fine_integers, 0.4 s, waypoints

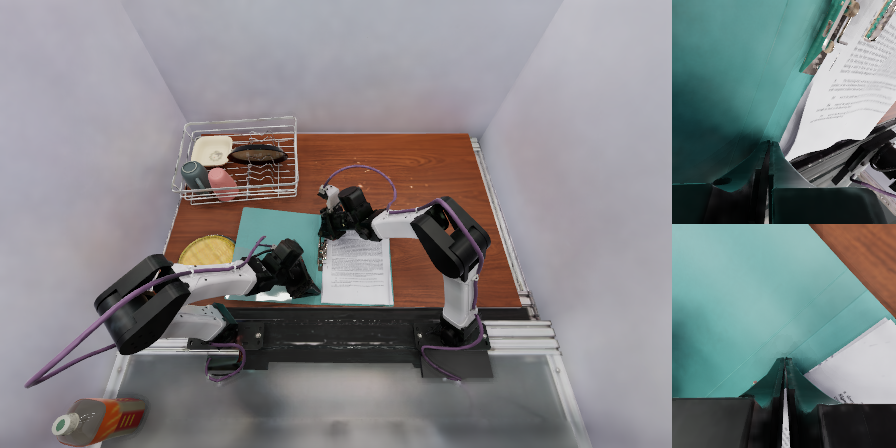R 315 56 27, 28 75 -60, 72 -58 -39, 0. L 130 67 13, 18 -52 -84, 35 -76 54, 0. Camera -110 11 854, 48 0 -88, 0 -100 0
31496,5629,2687,-21878,-8041,-7615,0,12972,6672,1344,25126,5252,1007,0

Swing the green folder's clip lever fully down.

25725,6340,5064,-21720,-7655,-7800,12,13152,7328,665,25467,5464,1310,0
